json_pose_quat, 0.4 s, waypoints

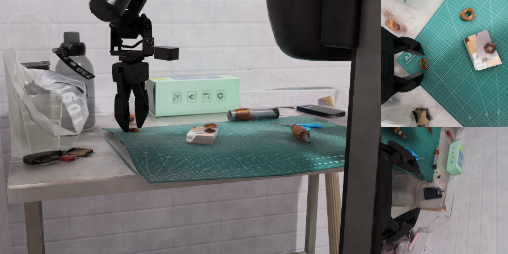R 369 -343 179, 78 20 -59, 24 -97 0, 92. L 406 315 20, 0 -1 -100, -69 72 -1, 51. Camera -821 527 292, 94 -28 -22, -28 -96 0
{"right": {"position": [0.369, -0.343, 0.179], "rotation": [0.057, -0.886, -0.107, -0.448], "gripper": 0.092}, "left": {"position": [0.406, 0.315, 0.020], "rotation": [0.000, -0.373, 0.928, -0.005], "gripper": 0.051}}

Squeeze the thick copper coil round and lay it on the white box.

{"left": {"position": [0.403, 0.312, 0.022], "rotation": [-0.001, -0.373, 0.928, -0.001], "gripper": 0.023}}
